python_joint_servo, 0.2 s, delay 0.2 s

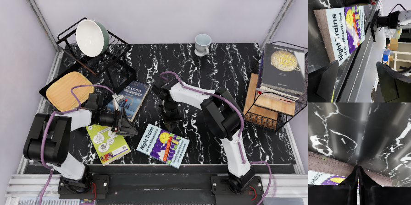R joints 40 124 88 -59 -6 33, 242 -46 18, -12 4 -99, 13 -99 -5, 0. L joints -10 91 35 -13 70 -9, 197 112 92, -2 -95 -32, -26 -31 92, 67. Camera -172 10 975, 50 1 -86, 1 -100 -1
right.servo_j([0.706, 2.162, 1.541, -1.029, -0.111, 0.570])
right.gripper.move(0.000)
left.servo_j([-0.169, 1.585, 0.613, -0.223, 1.214, -0.149])
left.gripper.move(0.067)

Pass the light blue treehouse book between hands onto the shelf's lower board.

right.servo_j([0.752, 2.143, 1.514, -1.042, -0.126, 0.630])
